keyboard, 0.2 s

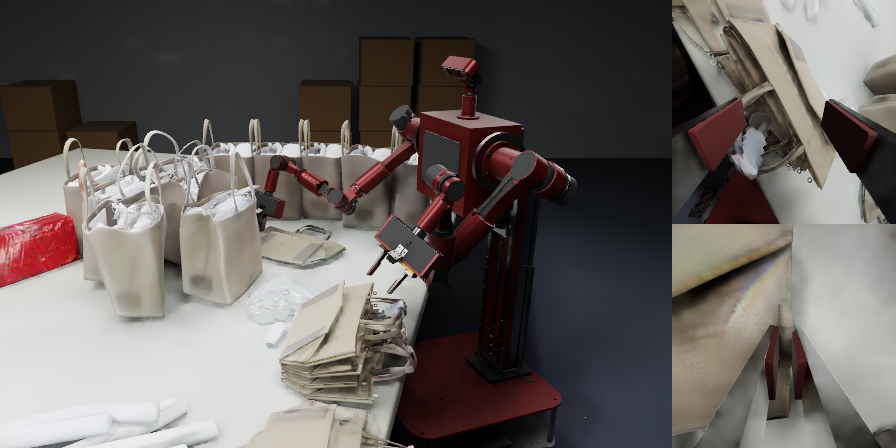R -314 865 2305, -25 95 -16, -78 -11 61, 9. L 115 644 1352, -60 80 -11, -67 -42 60, 64. Camera 900, 0 34 94, 100 0 0

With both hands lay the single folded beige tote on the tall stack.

R> d10 s2 k1 e2 l1 x9 L> a2 r5 w5 i1 x3
